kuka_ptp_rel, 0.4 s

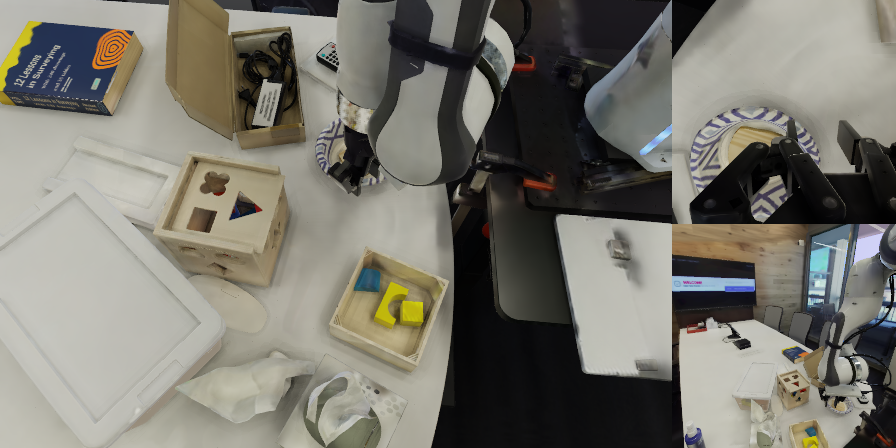R joints 14 35 4 -149 41 185 14, 371 62 77, 0 0 -100, 64 77 -1, 42. Camera 385 441 679, 4 -44 -90, -100 -7 -1

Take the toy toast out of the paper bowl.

PTP_REL {A1 -4.86, A2 0.52, A3 -0.11, A4 -0.70, A5 -9.17, A6 1.08, A7 -11.20}
GRIP(74.8)
